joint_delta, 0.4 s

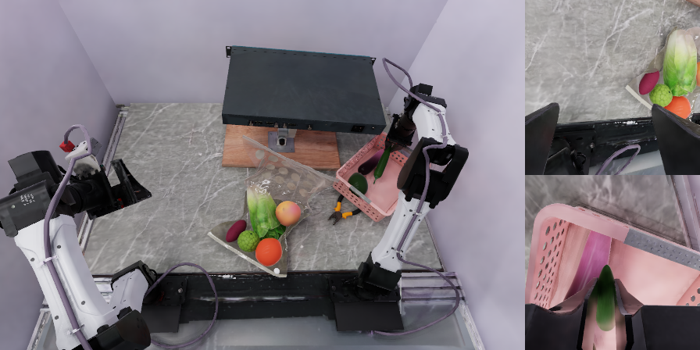R joints -20 129 115 -57 2 7, 455 -471 87, 30 -13 -95, -45 -89 -2, 15. L joints 30 52 70 -78 33 6, 175 304 260, 64 -27 -72, 11 -90 43, 88. Camera -122 9 855, 52 -3 -86, -2 -100 2

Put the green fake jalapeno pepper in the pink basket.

R497510481526507509514 L500500500500500500501
